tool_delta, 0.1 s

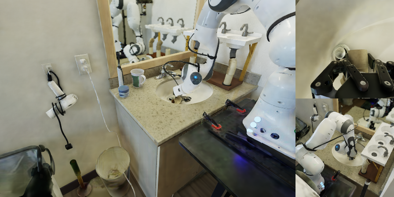R 234 613 925, -8 80 60, 84 38 -39, 49. Camera 489, -1 55 84, 100 1 0

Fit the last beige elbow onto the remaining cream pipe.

R505497479500502504459
